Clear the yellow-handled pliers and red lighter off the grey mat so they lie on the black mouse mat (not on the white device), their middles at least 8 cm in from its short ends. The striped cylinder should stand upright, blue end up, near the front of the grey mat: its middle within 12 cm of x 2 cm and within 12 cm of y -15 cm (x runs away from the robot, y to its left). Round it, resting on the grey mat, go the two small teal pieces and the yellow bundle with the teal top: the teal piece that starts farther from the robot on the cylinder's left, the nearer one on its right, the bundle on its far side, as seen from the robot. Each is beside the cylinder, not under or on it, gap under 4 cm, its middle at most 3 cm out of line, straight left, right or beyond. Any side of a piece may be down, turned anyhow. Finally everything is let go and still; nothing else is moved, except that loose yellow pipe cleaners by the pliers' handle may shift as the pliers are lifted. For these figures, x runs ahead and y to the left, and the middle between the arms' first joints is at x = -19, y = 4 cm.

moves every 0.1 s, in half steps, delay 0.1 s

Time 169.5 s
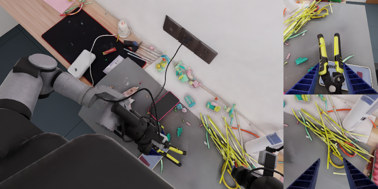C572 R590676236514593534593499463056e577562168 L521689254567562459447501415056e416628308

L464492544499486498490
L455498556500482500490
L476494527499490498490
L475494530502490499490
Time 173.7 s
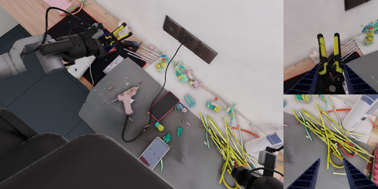C572 R590676236514593534593499463056e577562168 L462666376564546561555529421056e373610290

L299528652493422485490e537590473
L294566597482426484490e543584474
L310602544474434483490e546574474
L343620502471442482490e545562477
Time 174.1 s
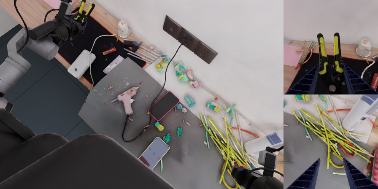C572 R590676236514593534593499463056e577562168 L422674404528547584590517461056e381628284

L384622472469454484490e541548480
L425600463476468486490e532534485
L459562474485482491490e518520491
L484524490495494497490e509506498
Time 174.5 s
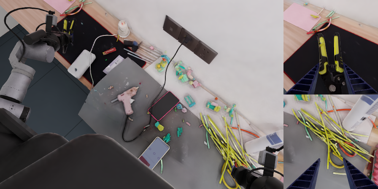C572 R590676236514593534593499463056e577562168 L401696399509561579599502487056e388637281

hold
hold
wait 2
L502520509
L504538518
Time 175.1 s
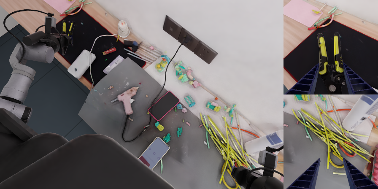C572 R590676236514593534593499463056e577562168 L400698399508561579599501489056e389638281

L503546520
L500544523
L498534517
L497522510
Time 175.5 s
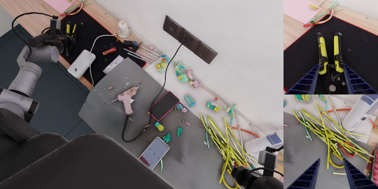C572 R590676236514593534593499463056e577562168 L401707403509561578599500489056e394638287

L497508505498500501533
L498500504500500500533
L498500501500500500526
L498504497498500501506
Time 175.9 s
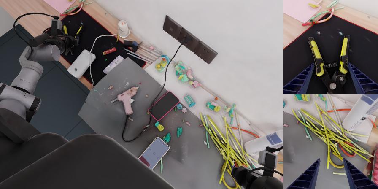C572 R590676236514593534593499463056e577562168 L401709404509561579599500489084e396637289

hold
hold
hold
L499474486
L496446472
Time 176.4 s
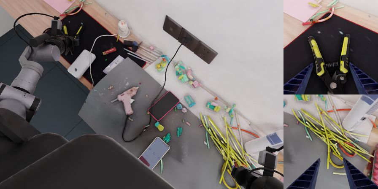C572 R590676236514593534593499463056e577562168 L400708403508562578599501489087e394637288

L496422460503500500509
L497412448502500499509
L497420451500500500512
L498432458501500502508
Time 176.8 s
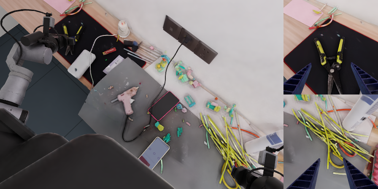C572 R590676236514593534593499463056e577562168 L399693394508562578599500490097e386638277

L501464476
L498490494
hold
hold
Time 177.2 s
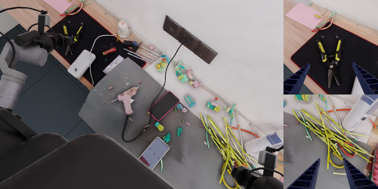C572 R590676236514593534593499463056e577562167 L400686391508562578599501489103e383637272

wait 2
R502498499e499500496
R509496493502504499500e497502490
R523492484500512497500e494502479
R529492475500518497500e493504475
R536490471502524499500e489506467
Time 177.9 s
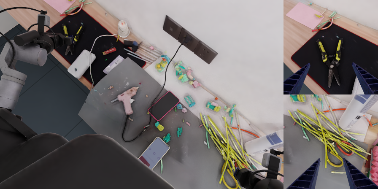C572 R593675234517593534591498458056e576563165 L399686390508562578599501489103e383637272

R538494465502528499500e489512463
R539496462503532500500e488518459
R532500460504534502500e485526456
R523506461504536505500e485534456
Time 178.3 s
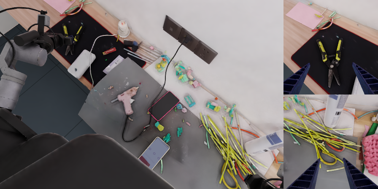C572 R601674226525592531580499439056e574566157 L399686390508562578599501490103e383637272

R509518467505536509500e488550456
R492530481508540514500e490568459
R475540494508534519500e493572472
R459546512507528522500e499576486
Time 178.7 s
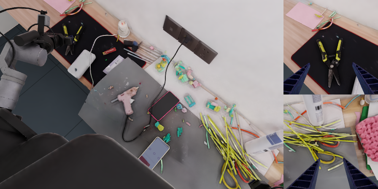C572 R602678220526593528560507420056e572577149 L399686390508562578599501490103e383637272

R443552528506526523500e502584499
R424554545506520526500e506590513
R409554562504514528500e508590529
R398548574503508526500e510588548
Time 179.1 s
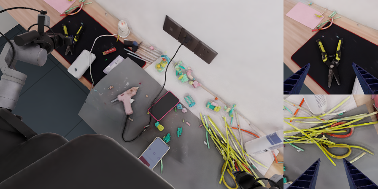C572 R588689227513595528542520411056e572594151 L399686390508562578599501490103e383637272

R385540584500500526500e513582564
R379532586497492522500e513574581
R378522584495486517500e512564592
R377514577493482513500e510552602
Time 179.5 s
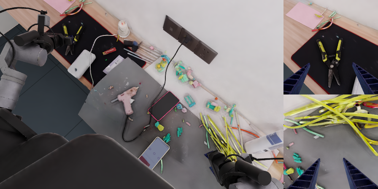C572 R565697244497596527538526411056e575611165 L399686390508562578599501490103e383637272

R383508568492478509500e507538609
R394502556490476500500e501526611
R407498543491474495500e497516612
R421496535491474492500e492504606
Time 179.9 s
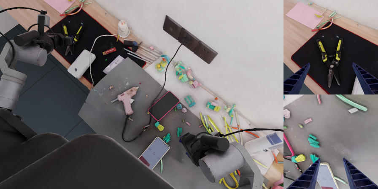C572 R541698257490598519550522416056e576618187 L399686390508562578599501490103e383637272

R439496526490476485500e488496601
R451494521494476482500e486488595
R464492516494478482500e483484582
R477494510495480481500e482482571
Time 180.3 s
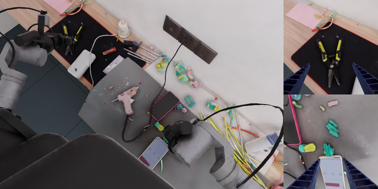C572 R529697263497599512565511425056e573617207 L399686390508562578599501490103e383637272

R485494510496484482500e483482559
R492496506496488485500e486484547
R497496505498490488500e489488532
R498498501499494493500e494494518
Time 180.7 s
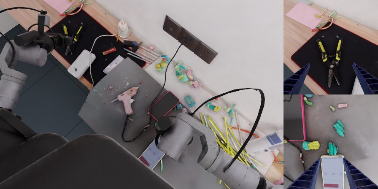C572 R526696265508599510573501431056e570614218 L399686390508562578599501490103e383637272

Re498498507
hold
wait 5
R502516499500504500500
R506530501500508500500
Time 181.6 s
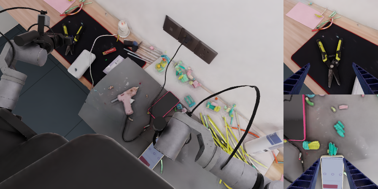C572 R526696265510599510574499432056e570614220 L399686390508562578599501490103e383637272

R504536499498508501500
R503532500498506501500
R502524499
R502520499
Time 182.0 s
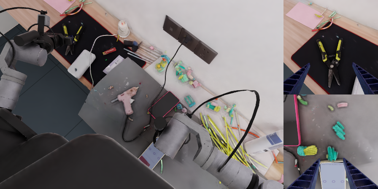C572 R527702265511599509571499429056e568616219 L399686390508562578599501490103e383637272

R500520500
R499518498
R499514498
R500514500
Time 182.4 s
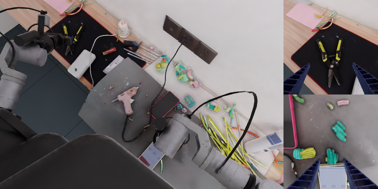C572 R527705265511599509571499429056e568618219 L399686390508562578599501490103e383637272

R500516500
R500516500
R499508498500502500460
R499504498500502500460
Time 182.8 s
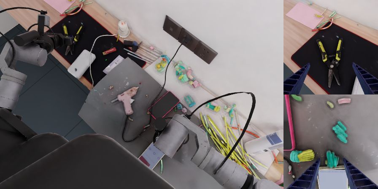C572 R528708265511599509571499429049e567619219 L399686390508562578599501490103e383637272

R499502498500502500460
R499502498500500500472
R499502498500500500472
R499502498498500501472
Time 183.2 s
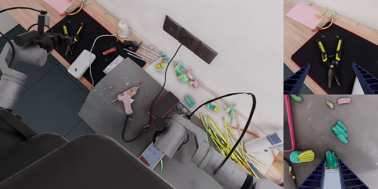C572 R527708265511599510570499429030e567619219 L399686390508562578599501490103e383637272

hold
hold
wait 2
R509476493
R520450487
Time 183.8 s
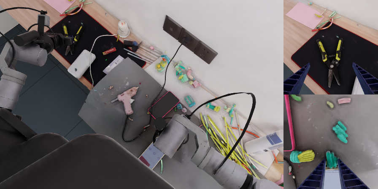C572 R527707265510599509570499429030e568618218 L399686390508562578599501490103e383637272

R550438483
R568440474
R573466470
R564490472
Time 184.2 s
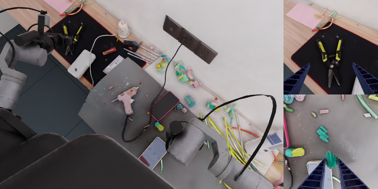C572 R538697259510599508570499429030e575611211 L399686390508562578599501490103e383637272

R536500481
R538508483
R551514477
R562522469
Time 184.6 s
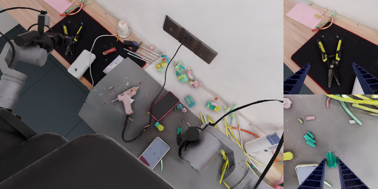C572 R548698254510599509571499429030e579607202 L399686390508562578599501490103e383637272

R554526472
R541532478
R532538485
R518532491
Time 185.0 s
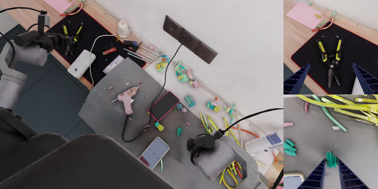C572 R557704249510599509571499429030e581606194 L399686390508562578599501490103e383637272

R511524494
R503512500503500500524
R501504502501500502524
R503500500500500500518
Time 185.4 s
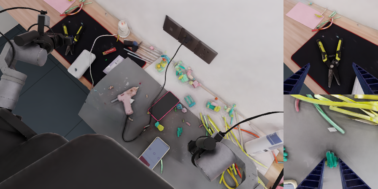C572 R558708248510599509570500429042e581607193 L399686390508562578599501490103e383637272

R504498502
R502498503
hold
R504498502
R502472499
R499446498
